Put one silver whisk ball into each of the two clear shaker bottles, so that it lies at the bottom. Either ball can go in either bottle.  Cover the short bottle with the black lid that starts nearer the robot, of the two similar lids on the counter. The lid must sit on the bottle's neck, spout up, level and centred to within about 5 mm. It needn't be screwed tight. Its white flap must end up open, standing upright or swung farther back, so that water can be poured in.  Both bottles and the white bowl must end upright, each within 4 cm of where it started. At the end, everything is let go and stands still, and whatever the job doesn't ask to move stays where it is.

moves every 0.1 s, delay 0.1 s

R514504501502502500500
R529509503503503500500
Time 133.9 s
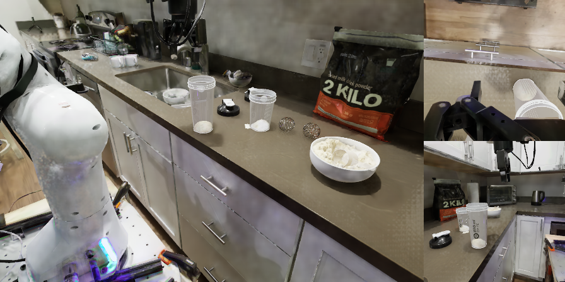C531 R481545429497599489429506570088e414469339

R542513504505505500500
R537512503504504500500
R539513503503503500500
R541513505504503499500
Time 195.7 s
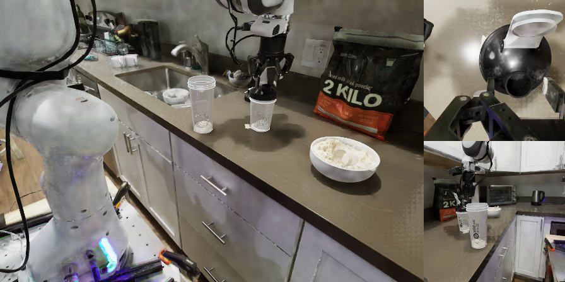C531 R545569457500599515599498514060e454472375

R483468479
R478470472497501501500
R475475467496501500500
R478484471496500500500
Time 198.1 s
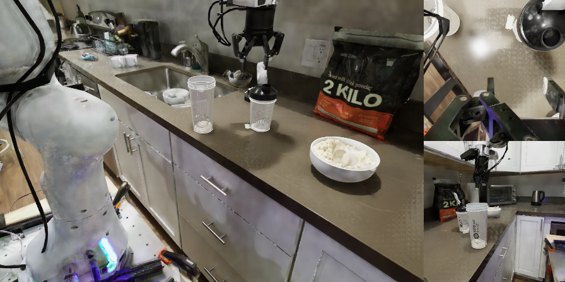C531 R531552441499599514599499514060e442466354

R502500499
hold
hold
hold
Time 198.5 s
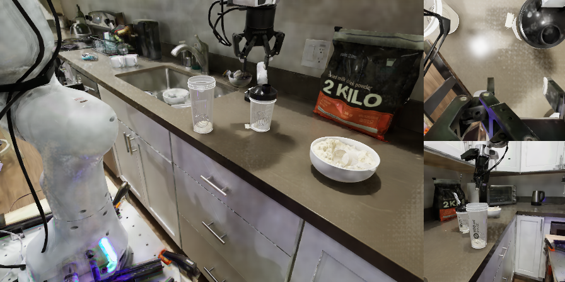C531 R531552441499599514599499513060e442466354

hold
hold
hold
hold
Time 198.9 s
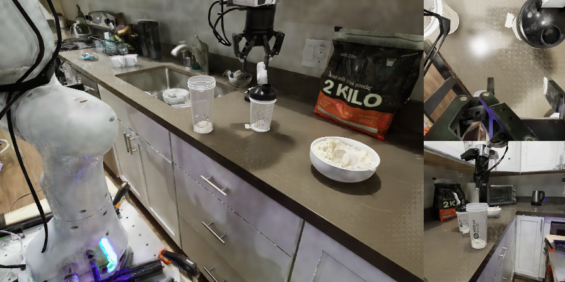C531 R531552441499599514599499513060e442466354

hold
hold
hold
hold
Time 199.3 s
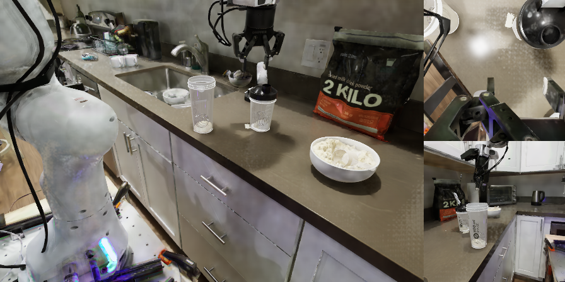C531 R531552441499599514599499513060e442466354

hold
hold
hold
hold
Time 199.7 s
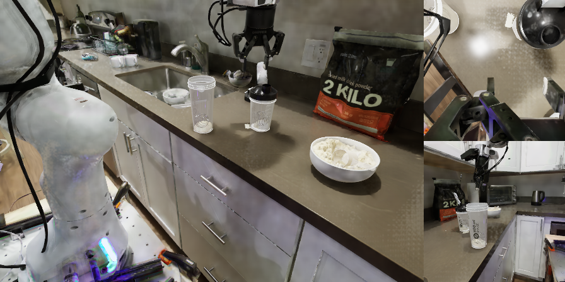C531 R531552441499599514599499513060e442466354

done
